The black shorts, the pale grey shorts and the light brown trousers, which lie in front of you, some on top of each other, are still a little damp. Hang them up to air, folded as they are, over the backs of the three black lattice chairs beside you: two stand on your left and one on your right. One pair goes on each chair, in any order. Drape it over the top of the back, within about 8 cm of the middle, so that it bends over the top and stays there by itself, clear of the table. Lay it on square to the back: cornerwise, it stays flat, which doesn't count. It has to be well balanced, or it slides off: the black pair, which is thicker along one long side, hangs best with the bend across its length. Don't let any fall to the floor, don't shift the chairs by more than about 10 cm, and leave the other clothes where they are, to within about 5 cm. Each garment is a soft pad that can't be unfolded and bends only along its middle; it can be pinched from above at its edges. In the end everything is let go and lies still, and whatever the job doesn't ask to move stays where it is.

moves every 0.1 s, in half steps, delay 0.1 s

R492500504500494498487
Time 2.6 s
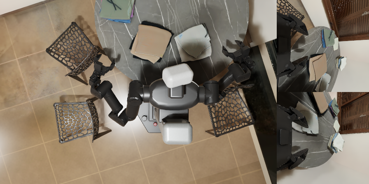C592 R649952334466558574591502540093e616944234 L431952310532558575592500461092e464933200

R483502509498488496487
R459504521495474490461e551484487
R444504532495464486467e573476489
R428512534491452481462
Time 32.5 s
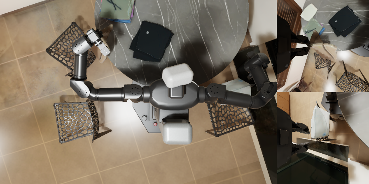C592 R706976268520592466592494539037e673869234 L413913336488597522422504438010e408868246

L376508464500460502491
L377512459498458502491
L379512455498456502491e502474470
L383514451498454502491e502470472
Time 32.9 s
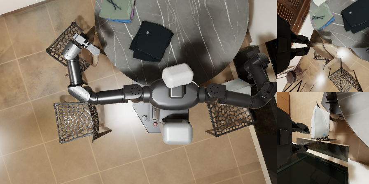C592 R706976268520592466592494539037e673869234 L388916328482597516443503418010e408866240

L378512445496452504491
L389514447496454504491
L399516450496456502491
L415516457496462502491
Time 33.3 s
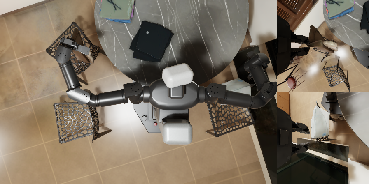C592 R706976268520592466592494539037e673869234 L366919317476597506472499404010e408863237

L426514462498466502491
L446512471498472500491e500492508
L454510477498476500491e501492510
L467504486500484500491
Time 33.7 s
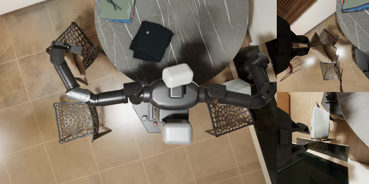C592 R706976268520592466592494539037e673869234 L353923310474597498493496400010e408863239

L478502493502490500491
L490498501
L496496502
L500496504
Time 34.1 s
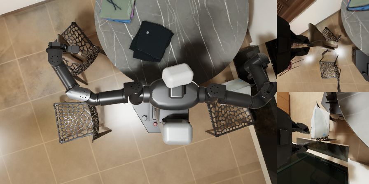C592 R706976268520592466592494539037e673869234 L351923309475597497498496400009e408863240

L500496504
L500496504
L500496504
L500496504
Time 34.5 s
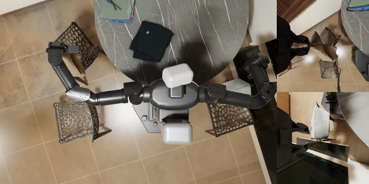C592 R706976268520592466592494539037e673869234 L351923309475597497498496400009e408863240

L500496504
hold
hold
hold
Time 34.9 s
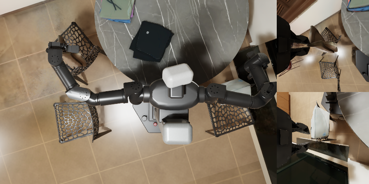C592 R706976268520592466592494539037e673869234 L351923309475597498497497400010e408863240

hold
hold
hold
hold
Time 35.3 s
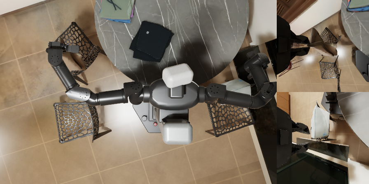C592 R706976268520592466592494539037e673869234 L351923309475597497497497400010e408863240

hold
L500506500
L500512500
L500530498
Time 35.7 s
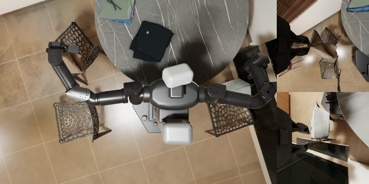C592 R706976268520592466592494539037e673869234 L351924310475597498497497400010e408863240

L500544496
L502562494
L504574494498500502491
L512580497496502506491
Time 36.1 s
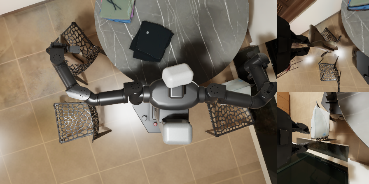C592 R706976268520592466592494539037e673869234 L351935311474597499497499400009e408863239

L518580499497504510491
L535574510501508514491
L547570511501508516491
L563562518503512520491
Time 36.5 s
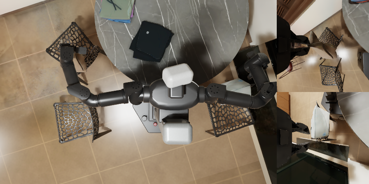C592 R706976268520592466592494539037e673869234 L355948314464593502495501400009e408862237

L571562520503516522491e502486498
L579564519501520524491e500494508
L579566517500520526491
L581572517501522524491
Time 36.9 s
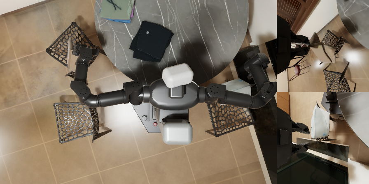C592 R706976268520592466592494539037e673869234 L367957321446584512483503401009e408862237

L581580513501524520491
L574586505499526520491
L568590502499526520492
L562594494499526518492
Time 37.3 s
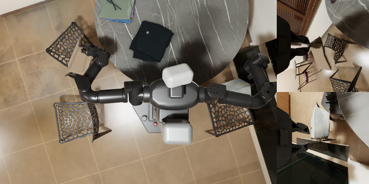C592 R706976268520592466592494539037e673869234 L381970326436572526465502406009e408872243

L555596489497524518491
L545594483495524516491
L539594482495524514491
L529582478495522514491
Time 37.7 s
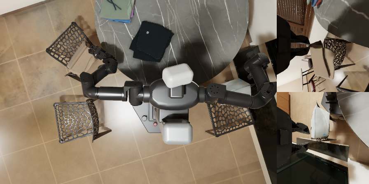C592 R706976268520592466592494539037e673869234 L390986327433563538448497414009e409885248

L525576478493520512491
L517560481495514508491
L511548483496510506491
L507532486496508504491
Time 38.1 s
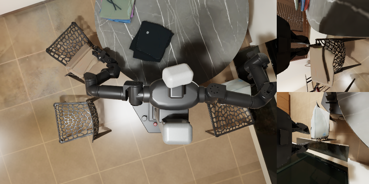C592 R706976268520592466592494539037e673869234 L394996325433559545439492421009e412894249

L505524486496504502491
L501514488
L503510490
L503508490
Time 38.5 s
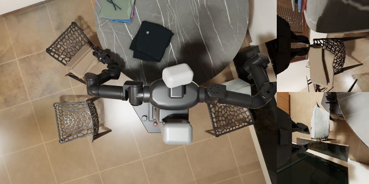C592 R706976268520592466592494539037e673869234 L394998325433558546438491422009e412896250

L503508490
L503508490
L503508490
L503508490
L502506494
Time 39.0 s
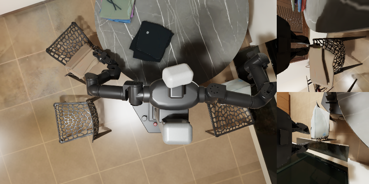C592 R706976268520592466592494539037e673869234 L394999324433559546438490422009e412896250

L502504496
hold
hold
hold
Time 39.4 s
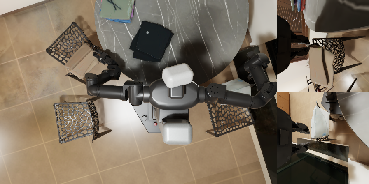C592 R706976268520592466592494539037e673869234 L394999324433559546438490422009e412896250

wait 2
L500500500500500500521
L500500500500500500522
L500498500500500500519
L498496504500500500507
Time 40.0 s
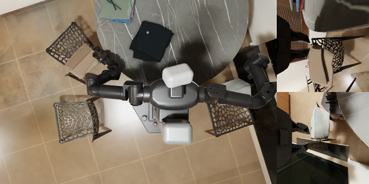C592 R706976268520592466592494539037e673869234 L395999323433560545438489422028e412896250

L496496504
L496494506
L496494506
L498496504
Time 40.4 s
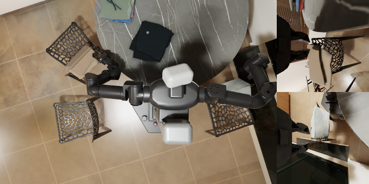C592 R706976268520592466592494539037e673869234 L394999323433560545438489422030e412896249

L504492500
L510488493
L521468487500502498506
L529454478500502498506
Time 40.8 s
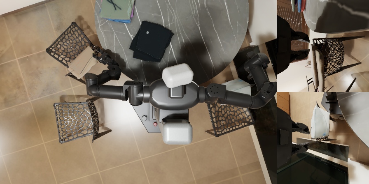C592 R706976268520592466592494539037e673869234 L396996322434560545438490422031e411893249

L531438476500502498507
L530432474
L523430481
L519434487
